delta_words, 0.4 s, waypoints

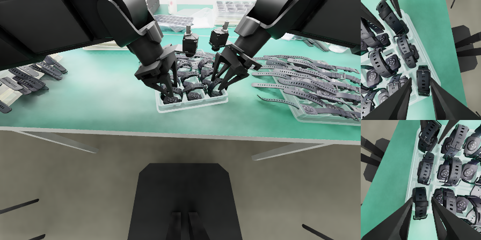R 115 212 252, -40 90 -16, -36 0 93, 39. L -25 211 223, 40 91 -11, -25 -1 -97, 38. Base. Camera 263, 0 87 49, 100 0 0

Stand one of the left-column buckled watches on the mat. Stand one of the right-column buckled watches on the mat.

R left 1 near 1 tipaway 0 close 2 L right 1 close 2 B500500500
